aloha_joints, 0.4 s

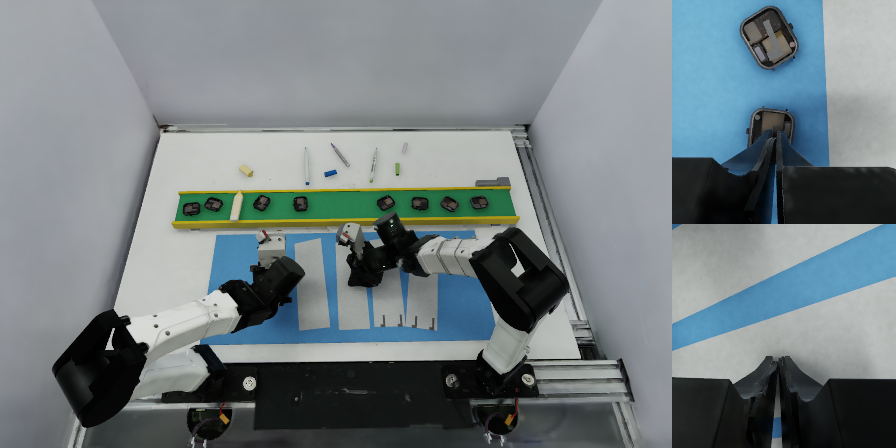R joints 36 102 46 3 -35 -17, 242 -11 22, 5 76 -64, 93 -28 -26, 0. L joints -48 68 27 -18 -32 -40, 218 170 48, 70 2 -72, 2 -100 -1, 3. Camera -162 26 962, 52 0 -86, -1 -100 -1
[-0.839, 1.180, 0.479, -0.312, -0.550, -0.691, 0.04, 0.633, 1.774, 0.807, 0.044, -0.618, -0.294, 0.00]

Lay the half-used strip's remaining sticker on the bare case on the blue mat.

[-0.825, 1.225, 0.442, -0.226, -0.546, -0.683, 0.00, 0.633, 1.788, 0.816, 0.024, -0.612, -0.294, 0.00]
